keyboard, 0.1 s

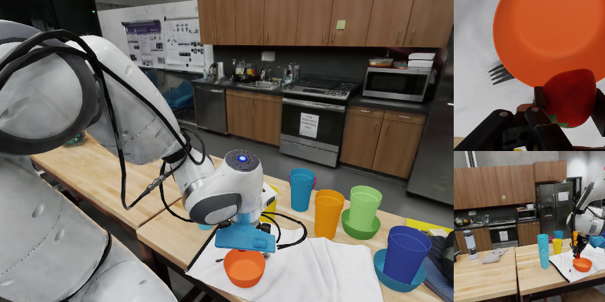R 23 571 569, 2 96 29, -99 -3 17, 42. Camera 660, -2 43 90, 100 5 0

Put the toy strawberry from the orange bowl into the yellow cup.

> d2 r14 w5 x40
